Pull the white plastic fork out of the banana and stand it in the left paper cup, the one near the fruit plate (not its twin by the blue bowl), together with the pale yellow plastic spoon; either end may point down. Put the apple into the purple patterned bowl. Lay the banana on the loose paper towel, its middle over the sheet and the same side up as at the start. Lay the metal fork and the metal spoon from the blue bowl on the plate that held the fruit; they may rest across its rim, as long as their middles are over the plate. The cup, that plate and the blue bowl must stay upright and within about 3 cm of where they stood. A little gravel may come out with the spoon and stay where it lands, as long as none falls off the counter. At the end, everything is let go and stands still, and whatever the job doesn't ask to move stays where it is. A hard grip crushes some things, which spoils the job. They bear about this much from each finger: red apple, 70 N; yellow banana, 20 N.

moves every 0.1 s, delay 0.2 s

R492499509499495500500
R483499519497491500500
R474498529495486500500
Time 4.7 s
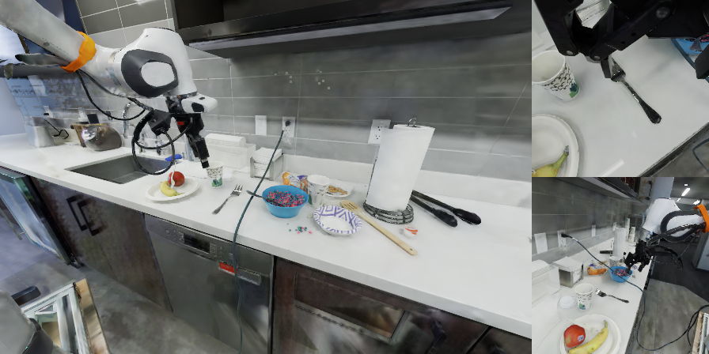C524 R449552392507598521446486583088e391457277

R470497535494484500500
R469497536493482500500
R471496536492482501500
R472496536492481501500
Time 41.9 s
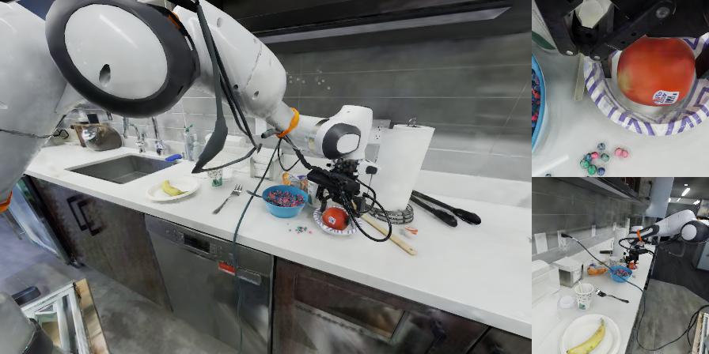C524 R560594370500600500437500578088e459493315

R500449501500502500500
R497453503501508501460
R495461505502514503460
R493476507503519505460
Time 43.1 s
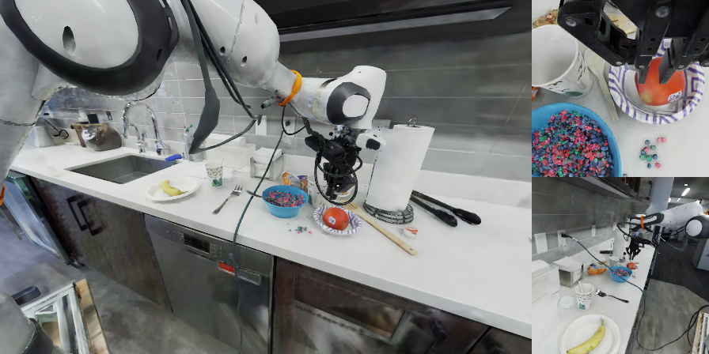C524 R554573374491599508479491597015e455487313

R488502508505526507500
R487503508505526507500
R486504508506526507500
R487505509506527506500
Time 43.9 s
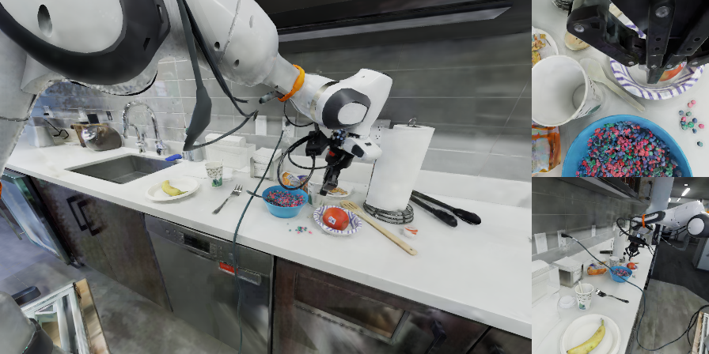C524 R549573379485597521531485594000e454485312

R488521510505520503500
R490521509504515502500
R493519507504511501500
R496516506503507500500
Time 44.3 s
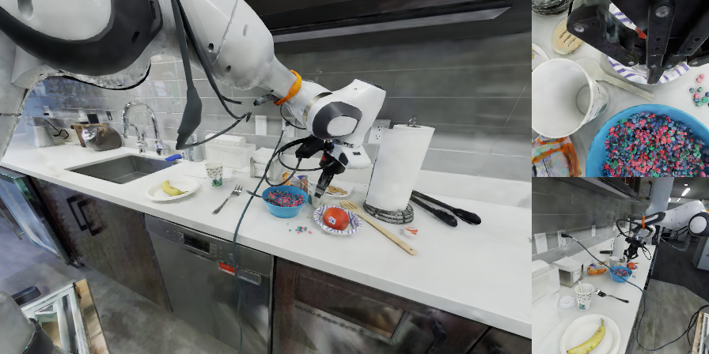C524 R546578382486595527552484584000e452483312

R498513504503504500500
R499512504503503499500
R500512505503503499500
R501513506503502499500
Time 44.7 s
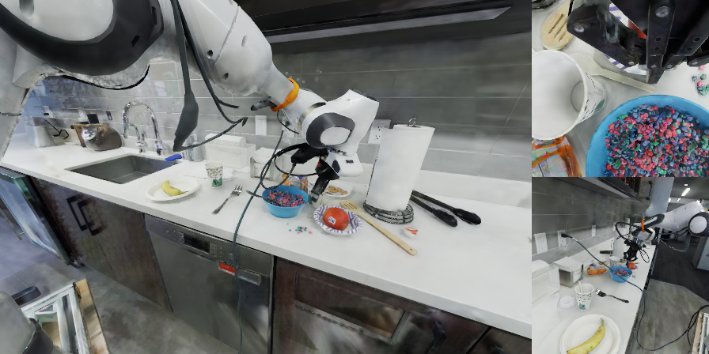C524 R544582383486595528557484581000e451483313

R501513507503502499500
R502511507503502498500
R504510506503502498500
R504508506503502498500
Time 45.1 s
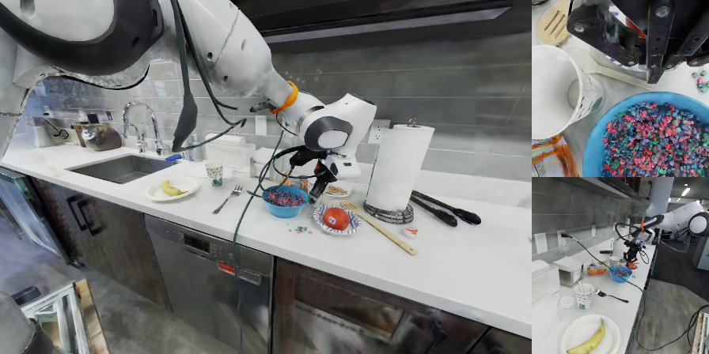C524 R543584384486595528557485581000e451483313

R504507505503502499500
R504507505503502499500
R504507505503502499500
R503507504
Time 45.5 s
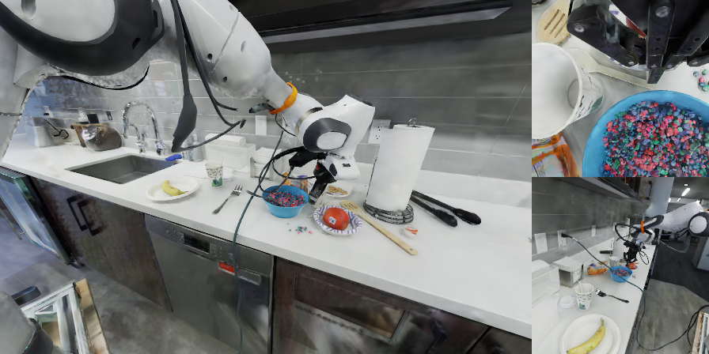C524 R543585384486595529558484580000e451483313

R502505503
R501503502
hold
hold
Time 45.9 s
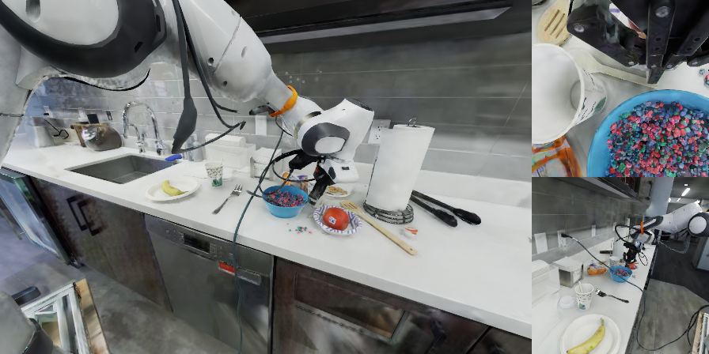C524 R544586385487594531559482579000e451484314

R501498499
R501498499
hold
hold
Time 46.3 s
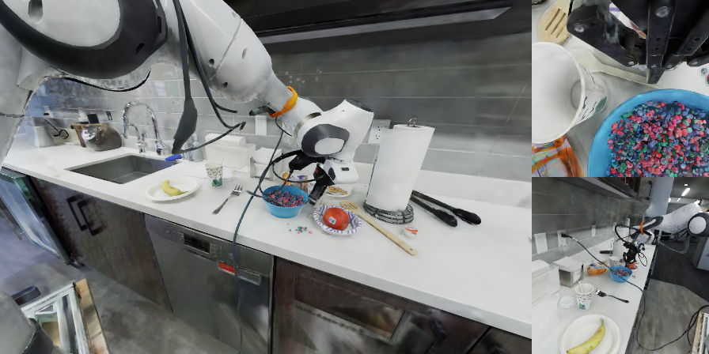C524 R544587385488594531559482579000e452484314

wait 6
R499501501
R498504502500501500500
R497507504
R497509504499502500500
R498512504
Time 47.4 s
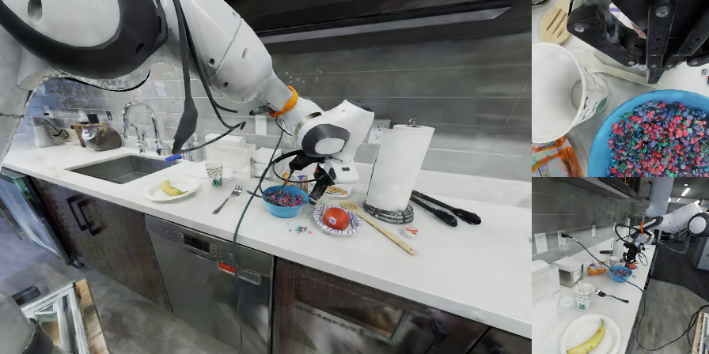C524 R544586386488594531558481579000e452484314

R498515504499503500500
R498517504499504500500
R499515503499504500500
R499515503499504500500
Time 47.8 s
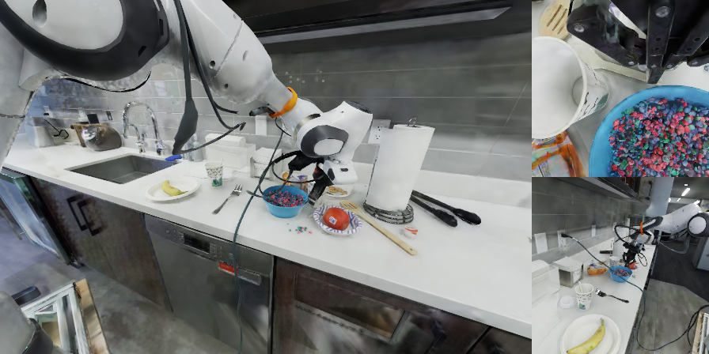C524 R544587387487594532558481579000e452484314

R499515502499503500500
R499514502499503500500
R499515502498503500500
R499516503498503500500
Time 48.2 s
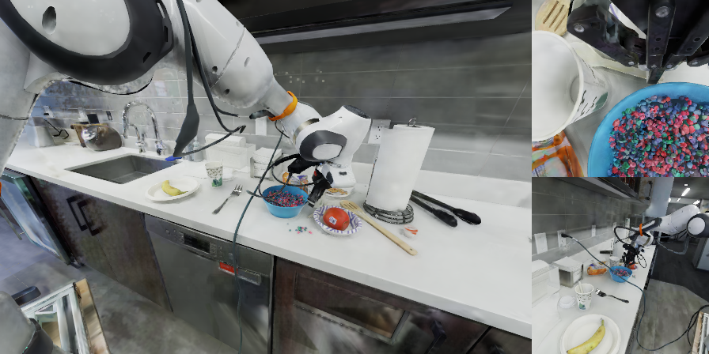C524 R544590387487594532559481578000e452485314

R499515503498503500500
R499516504
R499516504
R499515504
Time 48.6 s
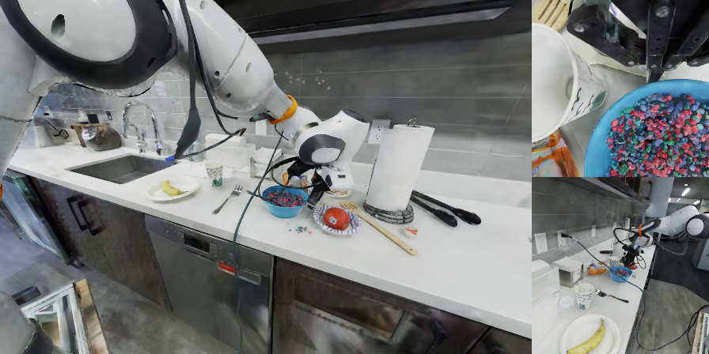C524 R543592388487594532559481578000e453486315

R499515504
R499515504
R499515504
R499515503
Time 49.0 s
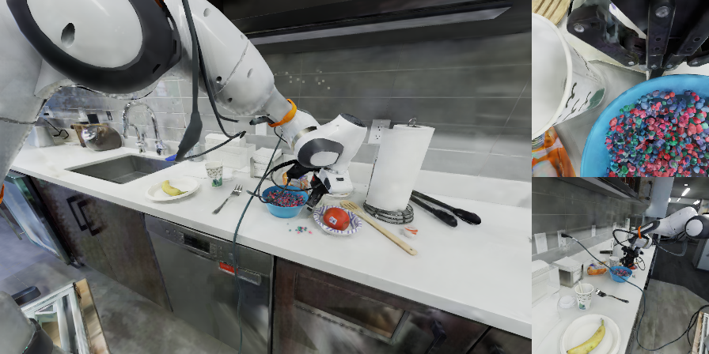C524 R543595388487594532559482578000e453487316

R499513502
R500510502
R500508502
R500507502
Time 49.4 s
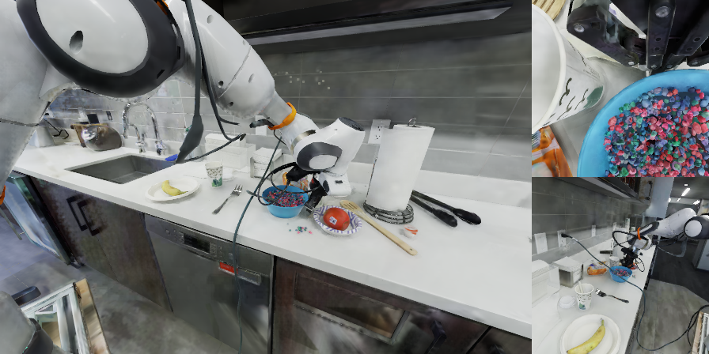C524 R543597389487594532560482578000e454488316

R500506502
R500506501
R500506501
R499505500
R500503499
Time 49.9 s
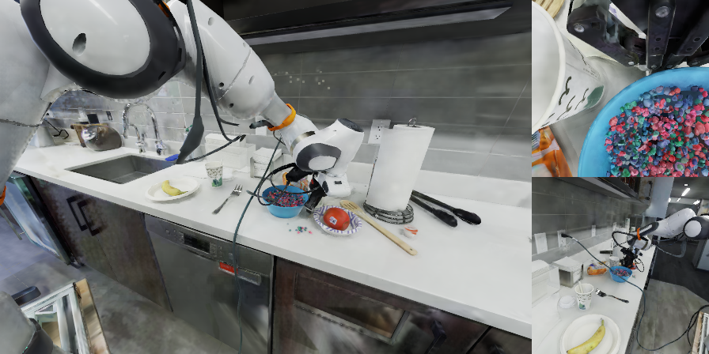C524 R543598389488594532560482578000e454488317

R500501498
R500499497
R500499498
hold
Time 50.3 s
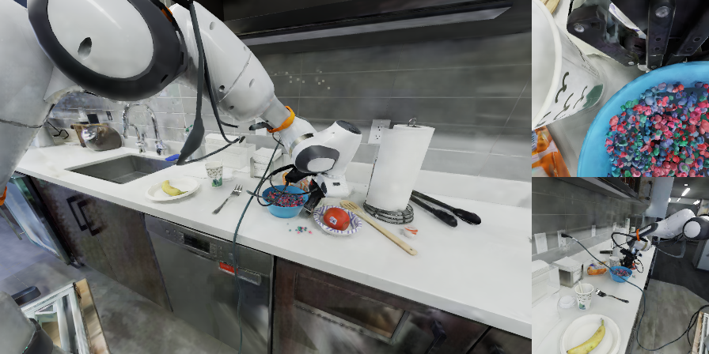C524 R543599390488594531561482577000e454489317

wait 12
R500500499
R500503499
R500505500
R500506501
R497507498
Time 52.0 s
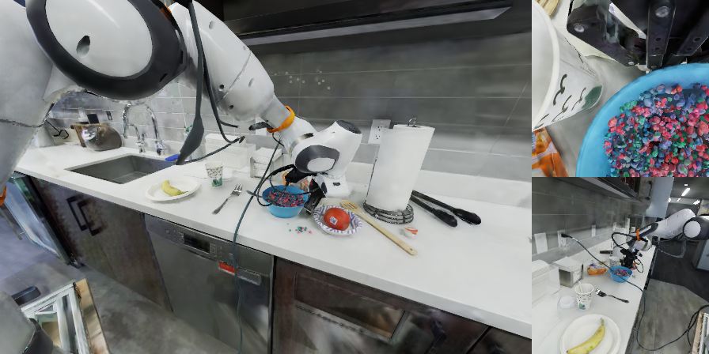C524 R543599389488594531561483577000e454489317

R495508496501499501500
R492508492
R489509490502499502500
R486509486502499503500
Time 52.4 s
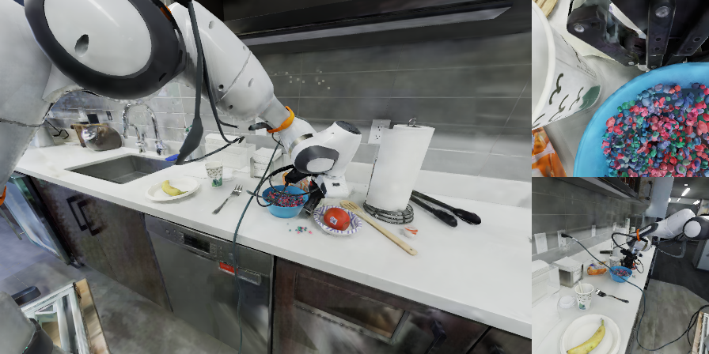C524 R542599389488594531562483577000e454488317

R484510483503499504500
R482510481503499504500
R480511480503500504500
R478511480502501504500
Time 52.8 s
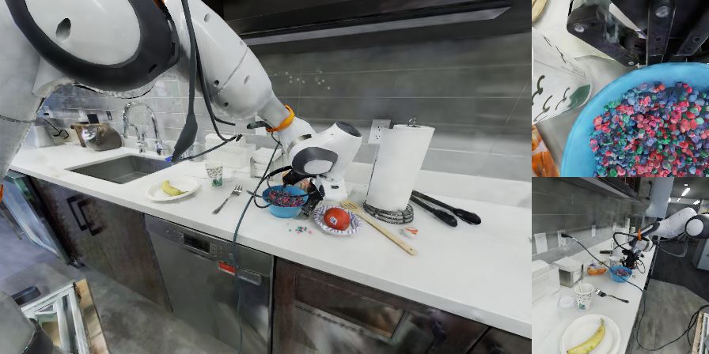C524 R540599386487594533563483576000e453486315

R476511480502502504500
R474511480503505505500
R472511480503507505500
R471511480503509505500
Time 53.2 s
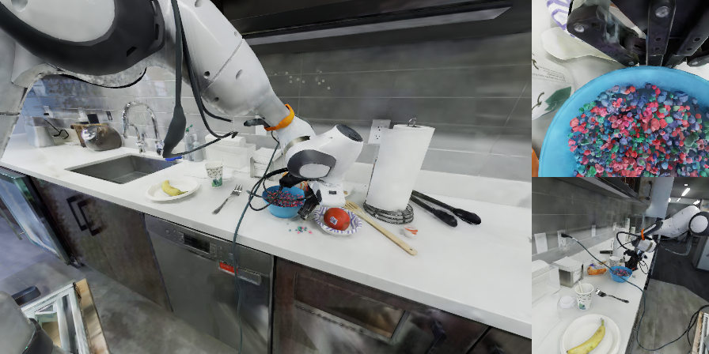C524 R535599382485592535566483573000e450482313

R469512481503510504500
R467511482502510504500
R466512482501510504500
R466512482501508503500
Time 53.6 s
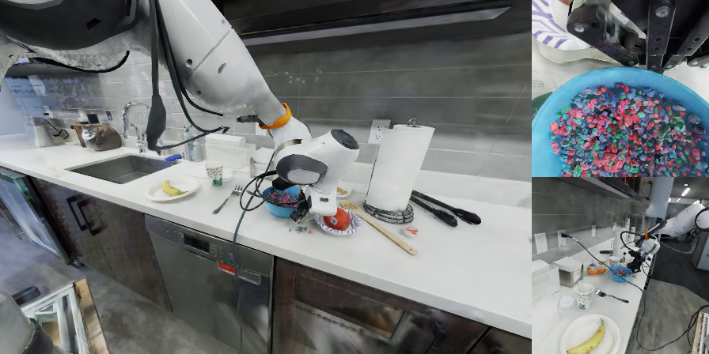C524 R530599377485590540574483566000e447478309

R466512482500507503500
R467511481499505502500
R467512481498503502500
R475511485
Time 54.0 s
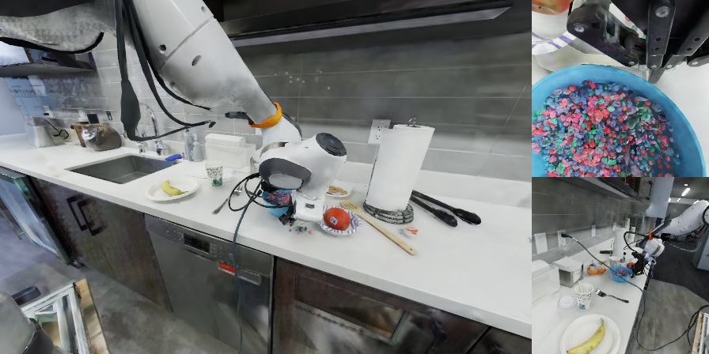C524 R522599374487589543579483558000e442473306

R477511486
R479510488
R481511489
R485511492
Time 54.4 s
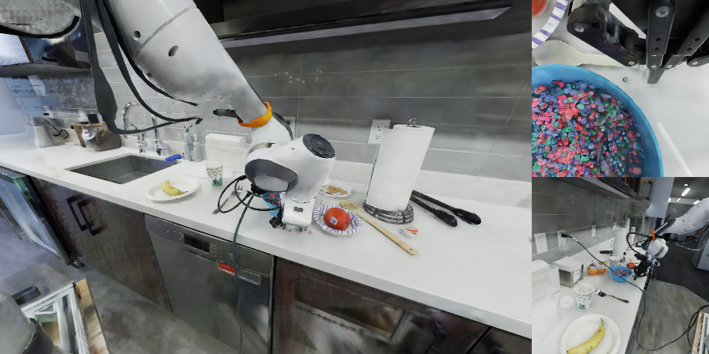C524 R516599369488590543581484557000e438469304

R487510493499498500500
R488510494499497500500
R488510494499497500500
R488510494499497500500
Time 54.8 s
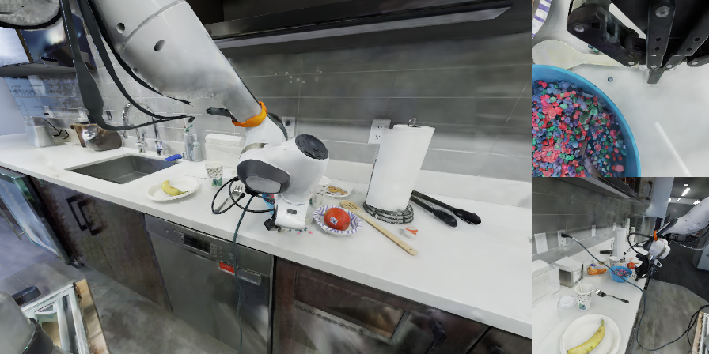C524 R512599367488590542581485556000e435468302

R488510494498497500500
R489511495498497500500
R491511496499497500500
R494511497499497500500
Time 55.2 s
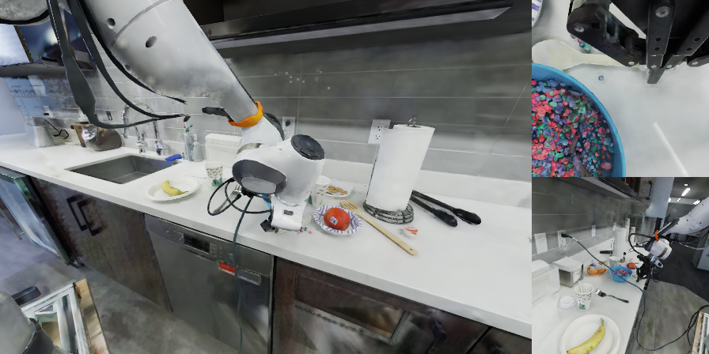C524 R510599366487590542581485557000e434467302

R495511498499497500500
R496512499
R500500500500500500500
hold
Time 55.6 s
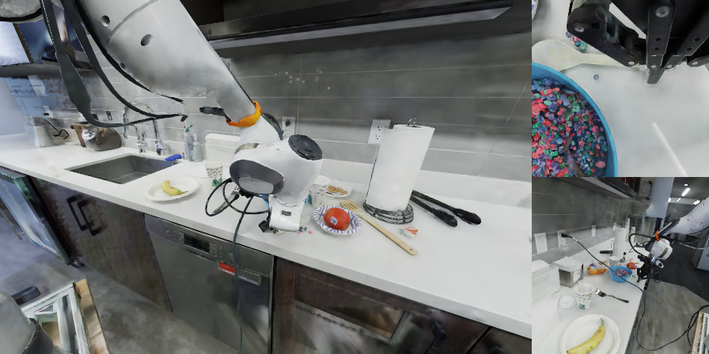C524 R509599365487590542581485557000e433466301

hold
hold
R502500501
R502500502
R502500501
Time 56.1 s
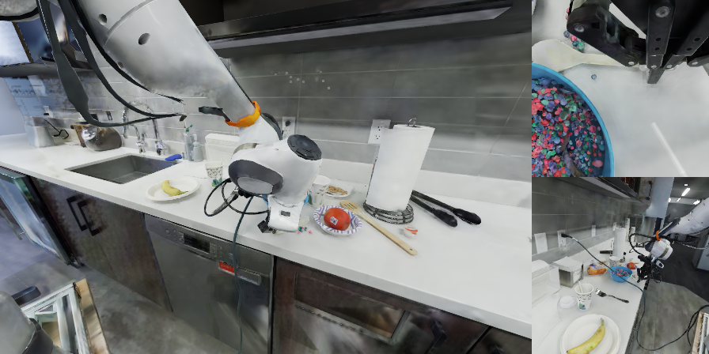C524 R508599365487590542581486557000e433466301

R502500501
R502500501
R502500501
R502500501
R502500501
R502500501
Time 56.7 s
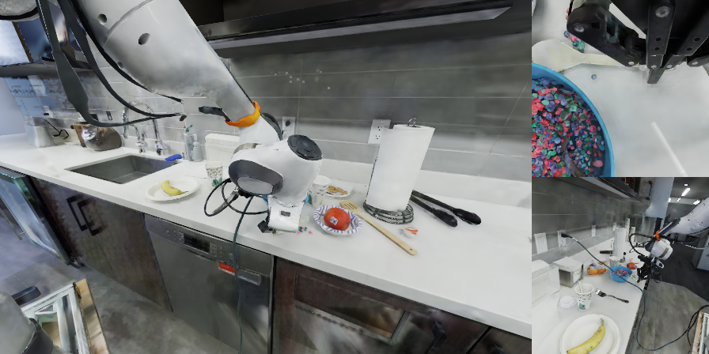C524 R508599365487590542581485557000e433466301

R502500501
R502500501
R502501501
R502501501
R502500501
R502500501
R502500501
R502501501
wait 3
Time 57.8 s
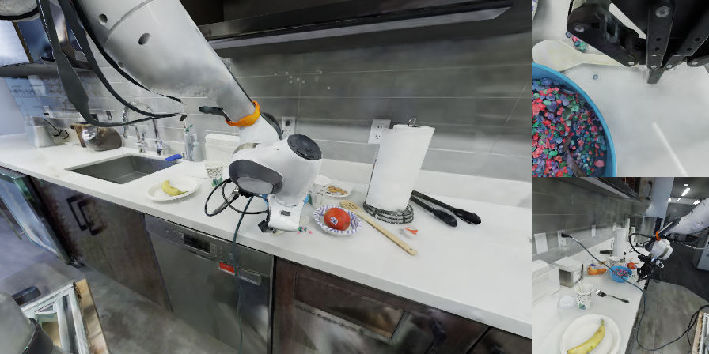C524 R508599365487590542581485557000e433466301

hold
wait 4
R499493498
R500485496
R500477494499497499500
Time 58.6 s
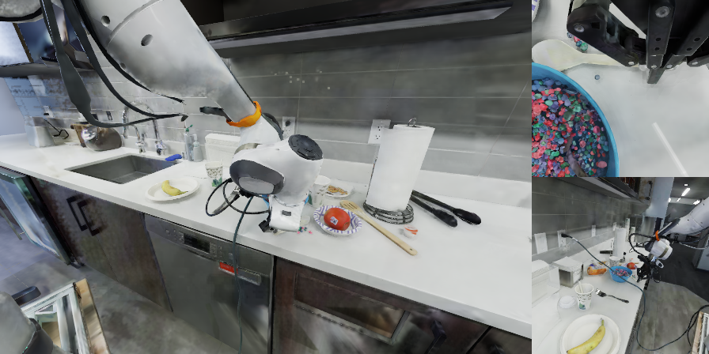C524 R509599365487590542581485557000e433466301

R499468493499494497500
R496468493499489495527
R494472494498485492527
R493478495497481490524
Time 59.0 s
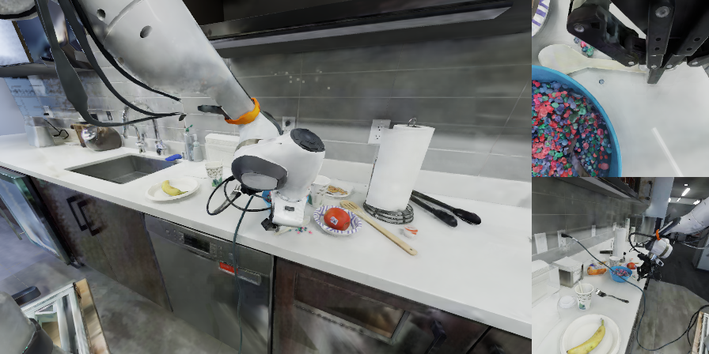C524 R511596364488591539578484560002e432466300

R492484496497478489515
R491488498497477488506
R491490498497477488500
R492491498496477487500
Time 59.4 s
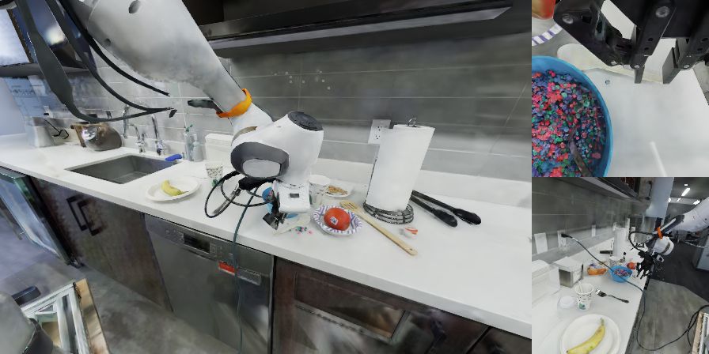C524 R512592363491594533566481573027e429464299

R492492497496477487500
R492493497496476486500
R492493497496476485500
R492493496496475485500
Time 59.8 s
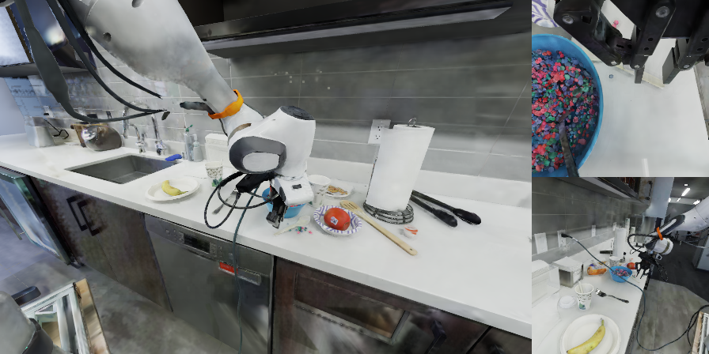C524 R512591364495596527546479586027e428464299

R492493496496475485500
R492493496496474485500
R492493496496474486500
R492494496496474486500
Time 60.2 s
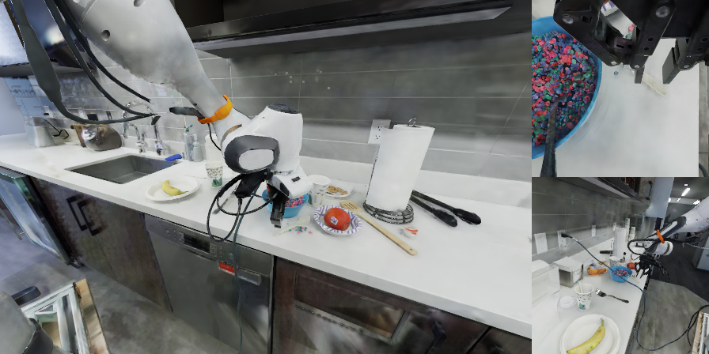C524 R513591364503598521522479595027e427463299

R493494496496474486500
R493495496496474485500
R493496496496474485500
R492497496495474485500
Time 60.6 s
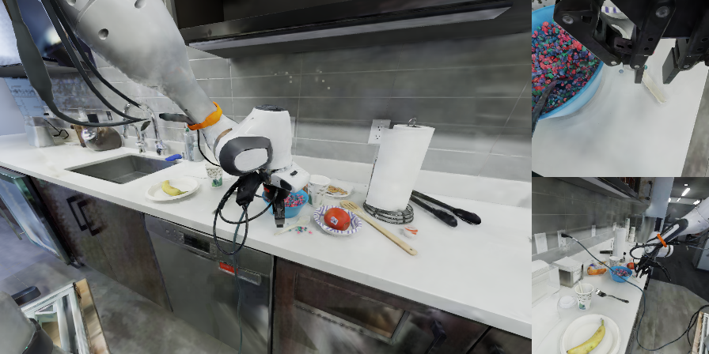C524 R514591364512598518496483598027e426463299

R492497496495474486500
R493498497495475486500
R494499497495475486500
R495504497496479488500
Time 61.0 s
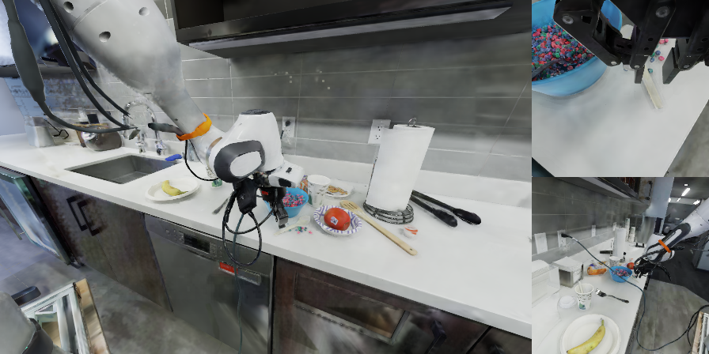C524 R514593365522596516471491595027e425463299

R496509497497484491500
R497509497498489495500
R499511497499493497500
R500510498500495498500
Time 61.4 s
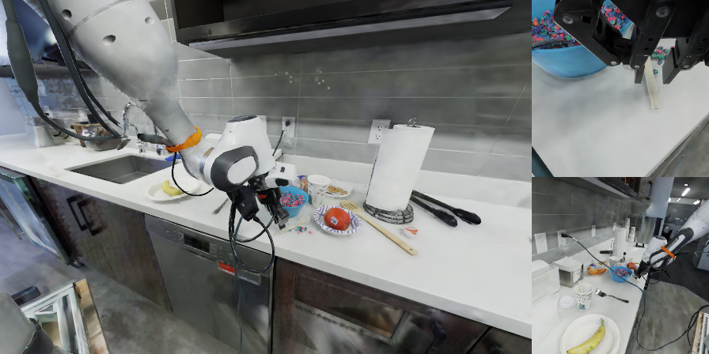C524 R514595365529594517454498589027e426463300

R501509498500496498500
R500506498500496498500
R501505498500497499500
R501505498499497499500
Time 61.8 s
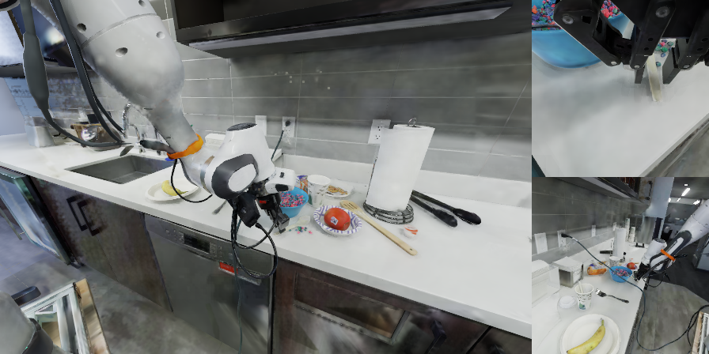C524 R514598365530594517452499588027e428464301

R502505499499497499500
R503505499500497498500
R503503500500497498500
R502503499
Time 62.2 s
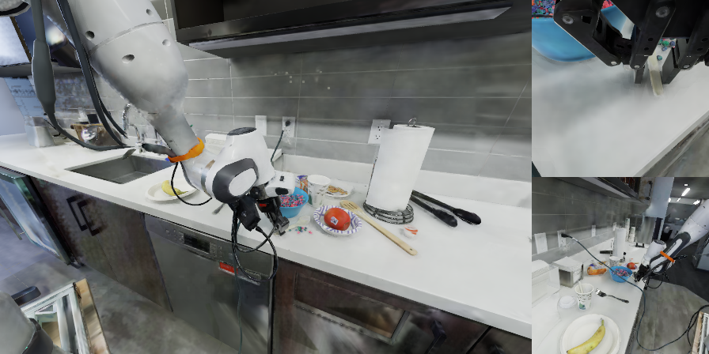C524 R514600365529594518451499587027e429465302

R500503498
R500503498
R500503498
R500503498
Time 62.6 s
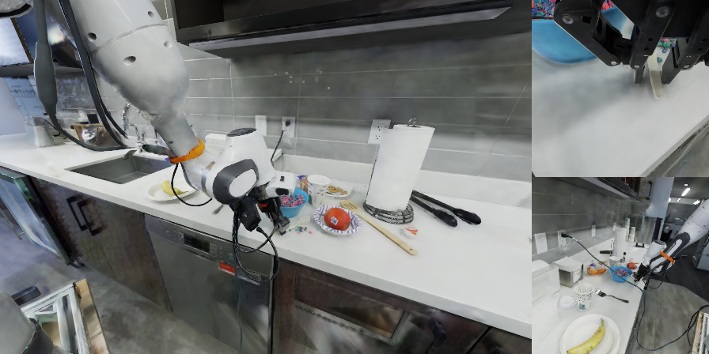C524 R515600366530594518451499587027e430465303

R499503498
R499503498
R498503498
R498503498
